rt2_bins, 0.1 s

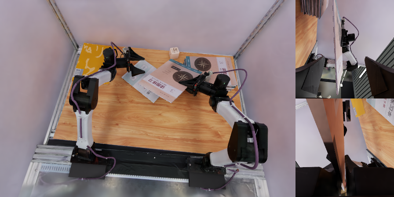R 377 -143 213, 50 83 -22, -34 -4 -94, 6. L 483 70 198, 20 -98 -2, 28 4 96, 80. Camera -42 17 921, 41 1 -91, 7 -100 2

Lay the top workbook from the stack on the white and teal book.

0 128 128 128 128 128 128 255 128 128 128 128 128 128 15
